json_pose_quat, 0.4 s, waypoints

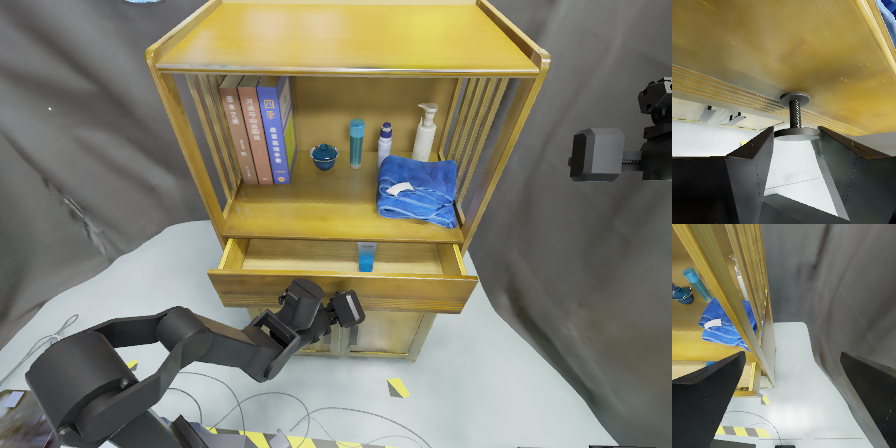R 347 -299 449, 77 1 -64, 1 -100 -1, 86. L 302 82 87, 65 -48 -59, 0 -77 63, 35. Camera -45 71 719, 69 3 -72, 4 -100 0
{"right": {"position": [0.347, -0.299, 0.449], "rotation": [0.005, -0.906, -0.004, -0.423], "gripper": 0.086}, "left": {"position": [0.302, 0.082, 0.087], "rotation": [0.315, 0.883, 0.119, 0.328], "gripper": 0.035}}

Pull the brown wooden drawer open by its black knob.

{"left": {"position": [0.211, 0.083, 0.086], "rotation": [0.314, 0.883, 0.120, 0.328], "gripper": 0.000}}
